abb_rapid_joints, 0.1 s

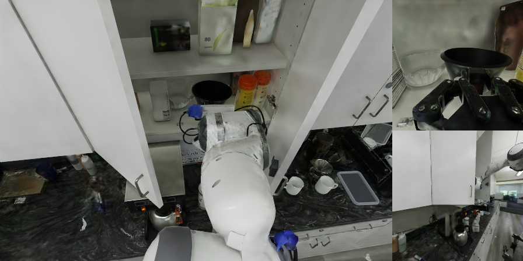R joints -36 32 37 -91 153 161 6, 847 -59 610, 99 13 -11, 13 -99 -2, 35. Camera 153 -60 1166, 70 6 -72, 9 -100 0
MoveAbsJ [-36.3,31.7,37.1,-90.6,152.6,161.0,5.7], vmax, fine, tool0;
g_MoveTo 34.6;

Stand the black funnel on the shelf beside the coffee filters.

MoveAbsJ [-34.7,32.0,35.8,-90.3,152.2,160.9,5.3], vmax, fine, tool0;
g_MoveTo 48.1;
